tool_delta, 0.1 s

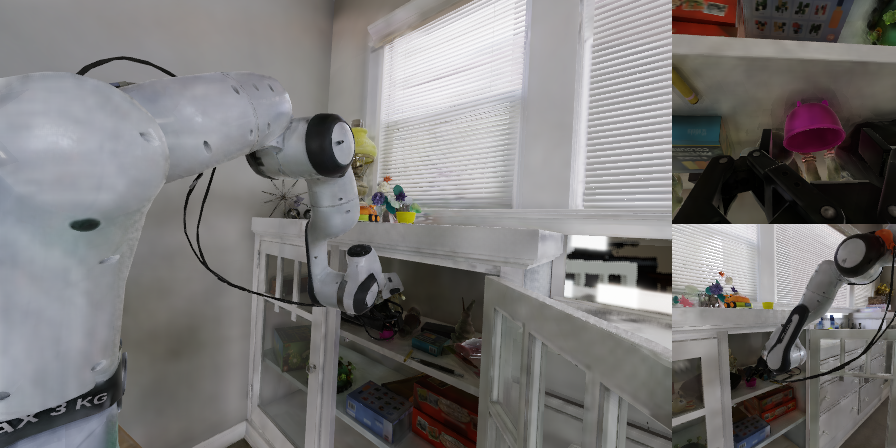R 182 328 902, 34 78 52, -79 -7 61, 76. Camera 373, 0 0 100, 100 -6 0

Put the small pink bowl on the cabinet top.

R493501523500498500499
